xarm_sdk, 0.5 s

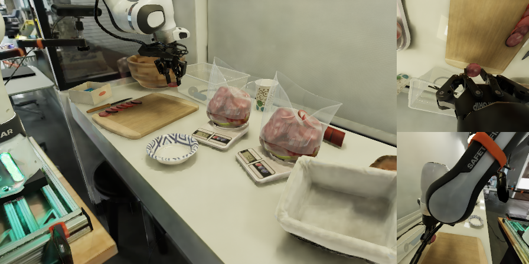R 617 158 109, 16 6 -99, -34 94 0, 46. Camera 1 -667 416, 59 66 -47, 73 -68 -3
arm.set_servo_cartesian([616.5, 158.1, 109.2, 179.7, 9.9, -160.4])
arm.set_gripper_position(439)

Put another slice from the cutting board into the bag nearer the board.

arm.set_servo_cartesian([610.3, 151.9, 111.2, 180.0, 9.7, -160.0])
arm.set_gripper_position(51)
